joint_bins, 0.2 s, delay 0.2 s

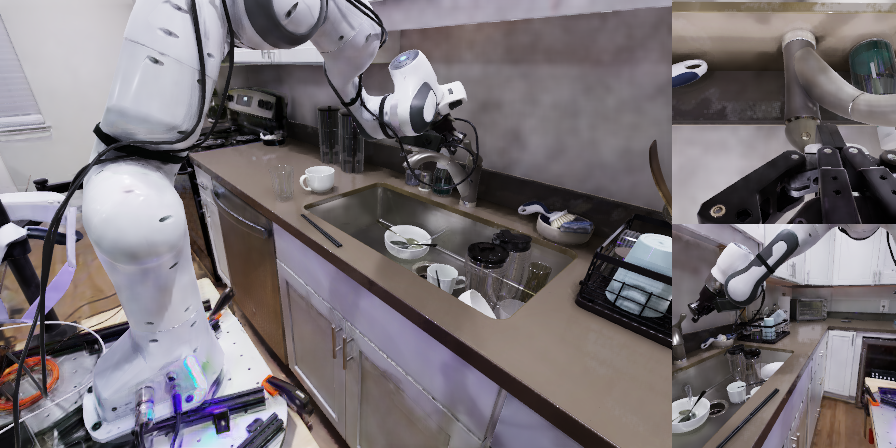R joints -2 27 5 -102 -19 175 19, 816 49 208, 70 2 -71, -3 100 1, 2. Camera -20 -506 458, 53 72 -46, 80 -60 -2

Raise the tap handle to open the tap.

127 133 130 141 130 120 127 0
